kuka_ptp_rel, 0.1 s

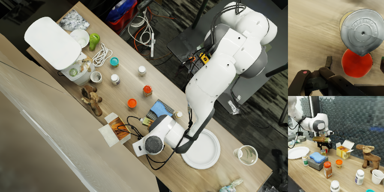R joints 17 41 -5 -95 4 135 -19, 670 145 24, -1 -1 -100, -48 87 0, 72. Camera 677 96 1165, -12 -15 -98, -78 62 0

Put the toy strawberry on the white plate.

PTP_REL {A1 -0.03, A2 0.06, A3 0.00, A4 0.07, A5 0.00, A6 -0.02, A7 -0.02}
GRIP(72.5)
